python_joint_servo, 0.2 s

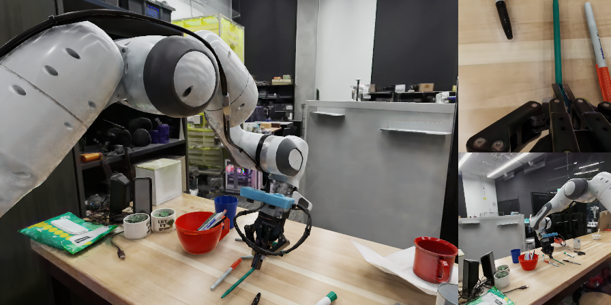R joints -17 42 10 -87 -6 97 -1, 548 -100 25, -53 7 -85, 10 99 1, 6. Camera -43 -406 445, 82 54 -20, 55 -84 -1
arm.servo_j([-0.303, 0.730, 0.166, -1.513, -0.113, 1.690, -0.010])
arm.gripper.move(0.006)

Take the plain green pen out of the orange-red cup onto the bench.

arm.servo_j([-0.299, 0.739, 0.160, -1.506, -0.129, 1.714, -0.011])
arm.gripper.move(0.026)
